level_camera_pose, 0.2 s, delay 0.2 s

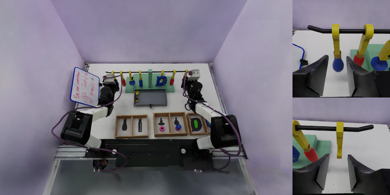R 269 759 603, -3 13 99, 100 -1 3, 37. L -234 760 600, -1 0 100, 100 0 1, 36. Camera 950, -1 86 52, 100 1 0
R567690401497513599600499503037 L441690400499500600600500501036

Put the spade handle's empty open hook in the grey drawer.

R567687401499510599600500501037
